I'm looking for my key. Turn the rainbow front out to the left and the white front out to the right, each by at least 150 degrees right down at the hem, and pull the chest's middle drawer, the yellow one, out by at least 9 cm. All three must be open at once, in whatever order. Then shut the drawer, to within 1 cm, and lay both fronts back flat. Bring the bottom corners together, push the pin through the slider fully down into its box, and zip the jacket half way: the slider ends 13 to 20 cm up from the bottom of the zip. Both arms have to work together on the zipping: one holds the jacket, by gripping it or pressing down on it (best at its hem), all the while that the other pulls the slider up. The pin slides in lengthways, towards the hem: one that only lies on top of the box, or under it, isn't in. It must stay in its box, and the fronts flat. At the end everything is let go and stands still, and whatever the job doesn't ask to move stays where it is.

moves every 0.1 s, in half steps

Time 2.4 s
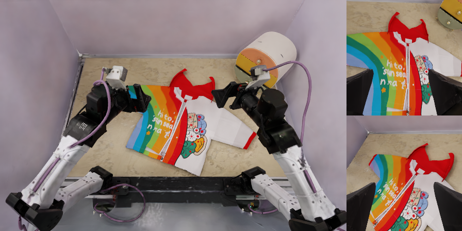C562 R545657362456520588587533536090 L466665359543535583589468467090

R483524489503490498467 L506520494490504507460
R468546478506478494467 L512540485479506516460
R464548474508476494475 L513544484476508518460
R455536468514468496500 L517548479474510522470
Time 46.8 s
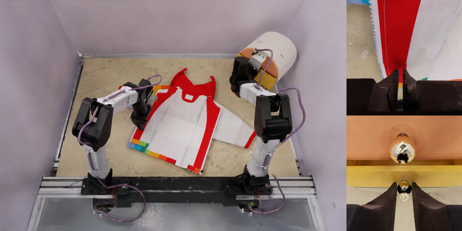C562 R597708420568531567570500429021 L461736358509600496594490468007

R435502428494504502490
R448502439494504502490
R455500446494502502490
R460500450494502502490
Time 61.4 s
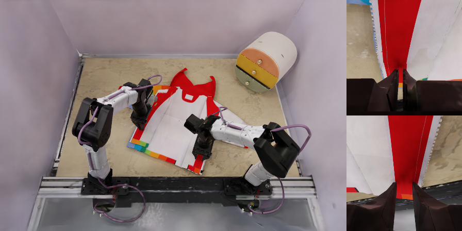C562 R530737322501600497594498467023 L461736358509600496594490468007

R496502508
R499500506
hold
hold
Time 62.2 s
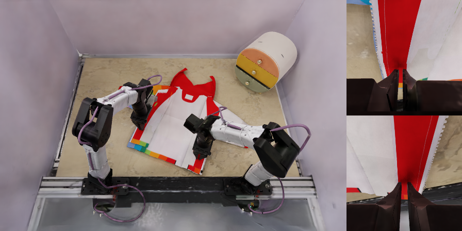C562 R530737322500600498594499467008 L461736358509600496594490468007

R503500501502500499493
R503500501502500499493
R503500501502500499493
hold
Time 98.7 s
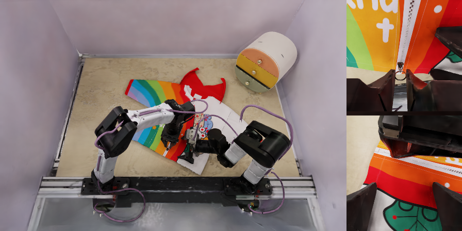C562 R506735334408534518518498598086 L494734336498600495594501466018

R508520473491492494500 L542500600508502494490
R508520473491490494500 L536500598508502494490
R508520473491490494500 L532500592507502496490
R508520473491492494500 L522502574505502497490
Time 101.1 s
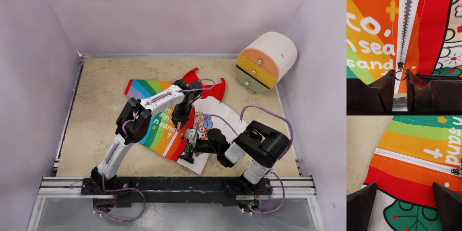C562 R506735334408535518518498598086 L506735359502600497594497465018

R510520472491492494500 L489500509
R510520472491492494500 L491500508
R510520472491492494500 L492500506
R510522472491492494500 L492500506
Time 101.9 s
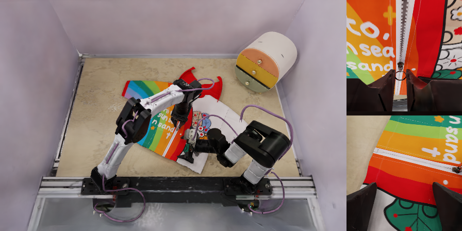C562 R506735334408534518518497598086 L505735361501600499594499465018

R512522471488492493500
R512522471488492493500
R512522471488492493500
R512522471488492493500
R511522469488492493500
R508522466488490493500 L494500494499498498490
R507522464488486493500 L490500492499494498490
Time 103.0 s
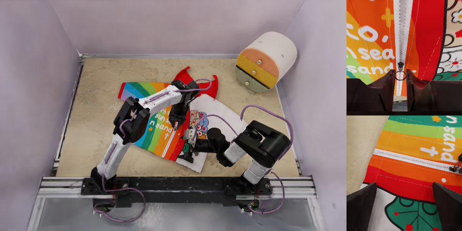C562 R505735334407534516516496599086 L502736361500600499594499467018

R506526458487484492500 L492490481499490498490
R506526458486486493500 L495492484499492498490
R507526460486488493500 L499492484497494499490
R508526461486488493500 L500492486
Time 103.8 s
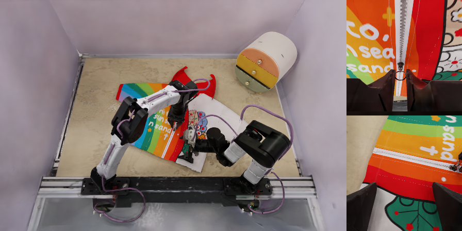C562 R505735334407534515514495599086 L501735360500600500596500471018

R508526461486488493500 L501494487
R509524463486490493500 L502496489
R507524464486490493500 L502498489
R507524464486490493500 L503498491
R507524464486490493500 L503498491
R508524466486490493500 L503498491
R508524466486490493500 L504498492
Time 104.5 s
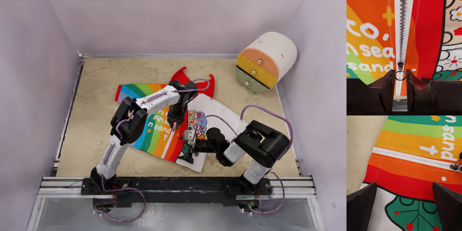C562 R504735333407534514513495599086 L500735360500600500596500472018

R508524466486492493500 L504498492
R508524466486492493500 L506498494
R510524467486492493500 L506498494
R510524467486492493500 L507500496
R510524467486492493500 L507500496
R510524467486492493500 L507500496
R510524467486494493500 L507500496
R509524470486494493500 L505498497
R509524470486494493500 L505500497
R509524470486494493500 L506500498
R509524470486494493500 L506500498
R511524469486494493500 L506500498
R511524469486494493500 L504500499
R509524470486494493500
R509524470486494493500 L503500501501500497518
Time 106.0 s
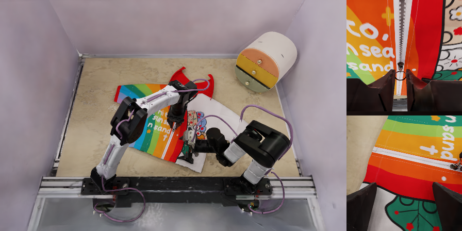C562 R504735333407534513512495599086 L500735359499600499596500471018

R511524469486494493500 L503500501501500497518
R509524470486494493500 L503500501501500497517
R511524469486494493500
R511524469486494493500 L504500499
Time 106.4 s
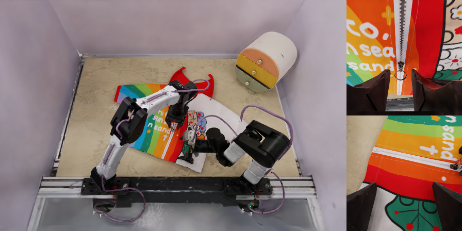C562 R504735333407534513512495599086 L500735359499600499596501471035

R509524470486494493500 L506500501
R509524470486494493500 L505498504
R509524470486494493500 L506484506
R511524469486494493500 L505472504
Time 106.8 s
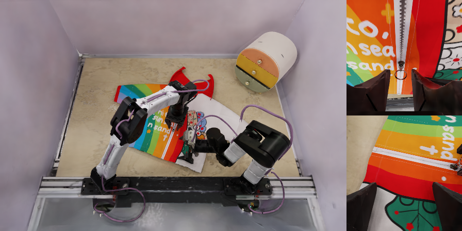C562 R504735333407534513512495599086 L500735358499600498596500471035

R492500474486492504500 L505436504
R477476479487492513500 L506400506
R468454480488492525500 L481386515507500496500
R461430485489492534500 L452390518508500494500
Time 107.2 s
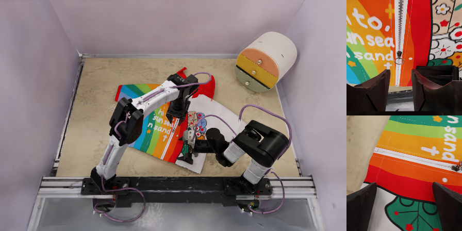C562 R504735332406533512512497599086 L501725361502600501596498471035

R466410489498492537500 L419422515508500494500
R470392494511492538500 L406450524508500494500
R473380499522494541500 L411480525508500497500
R474382505528494539500 L447498521506502498500
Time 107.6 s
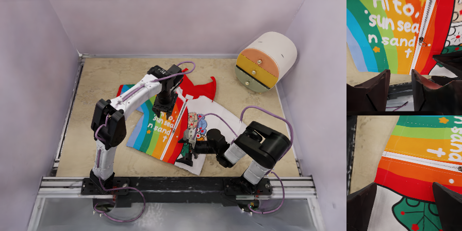C562 R503732329405530508511507599086 L487713362505600506596496473035

R471374514535496542500 L468504524507504496500
R472376516536496541500 L478504524508504494500
R474374515536496541500 L473502525508504494500
R474376515536496541500 L472496526510500493500
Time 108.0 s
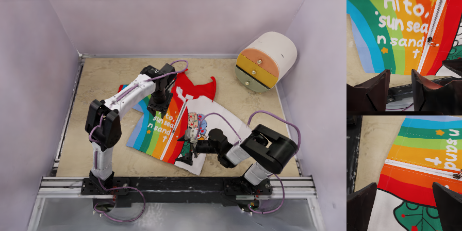C562 R502727329404525509511504599086 L482713364507599507596495471035

R476382514535496539500 L478496524510500493500
R477388513534496537500 L484498523508502494500
R479388512534496537500 L487500520507502496500
R479386512534496537500 L487502520505502497500
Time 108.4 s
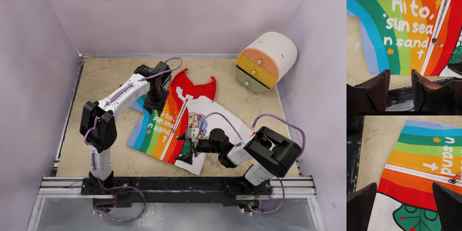C562 R502724329403522510511502599086 L479711365509599510595494470035

R479386512534496537500 L486504519505500497500
R479392512533496536500 L488502518
R481398510532496534500 L494502516
R481404510532496534500 L500504514
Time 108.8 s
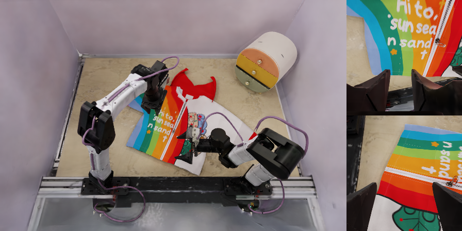C562 R502722330403520510511501599086 L477711366510599511595494470035

R481404510531496532500 L502506513
R481404510531496532500 L502506511
R481404510532496534500 L500506512
R481408510531496532500 L501506509
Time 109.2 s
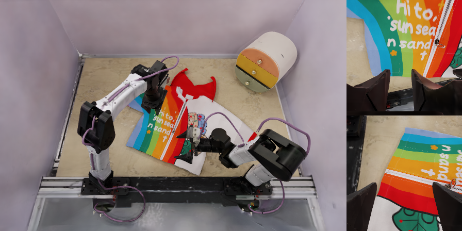C562 R502720329402519510510500599086 L477711366510599512595494470035

R482418509527496530500 L500504507
R485430510524498525500 L501504504
R488440510520500523500 L501504502
R488450510517500518500
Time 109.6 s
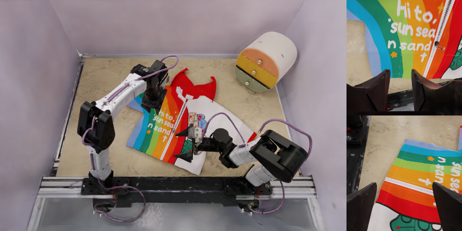C562 R500715330401511509509494599086 L477711367511599513595493470035

R492460510514500514500
R494470509509500511500
R496478508507500507500
R496484508505502504500
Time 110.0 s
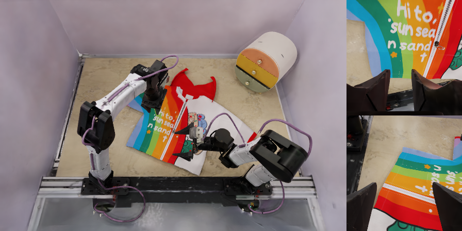C562 R499711330401505509508490599086 L477711367511599513595493470035

R499494506
hold
R501504504
R502506503
R502504503
R501506502
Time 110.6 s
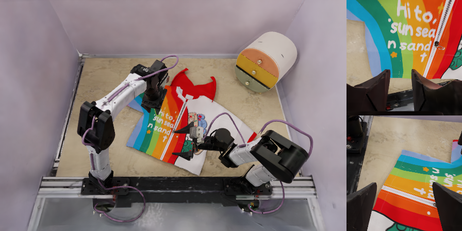C562 R499709330400504509508489599086 L477711367511599513595493470035

R501506502
R501508502
R501508502
R501508502
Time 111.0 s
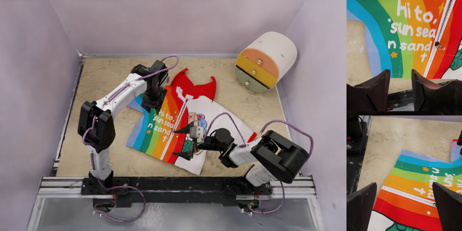C562 R499710330401504509509489599086 L477712367511599513595494470035

R501506502
hold
hold
hold
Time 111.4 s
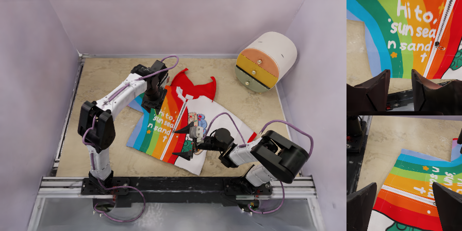C562 R499710330401505510509489599086 L477712367511599513595494470035

hold
hold
hold
hold
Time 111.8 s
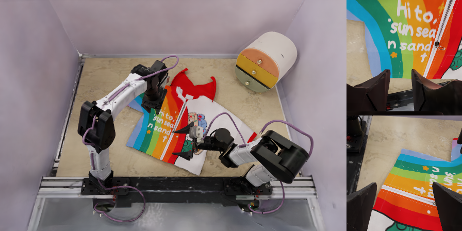C562 R499710330401505510509489599086 L477712367511599513595494470035

hold
hold
hold
hold
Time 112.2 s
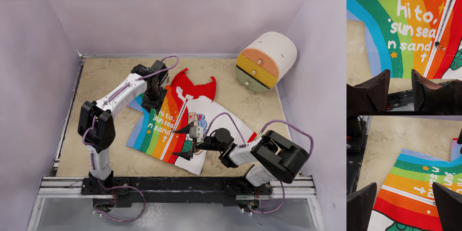C562 R499710331401505510509489599086 L477712367511599513595494470035

hold
hold
hold
hold
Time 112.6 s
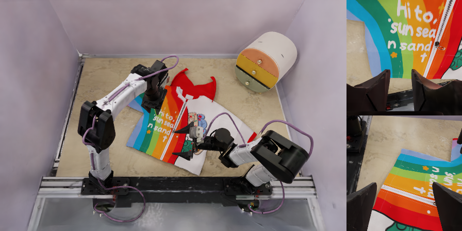C562 R499710331401505510509489599086 L477712367511599513595494470035

done
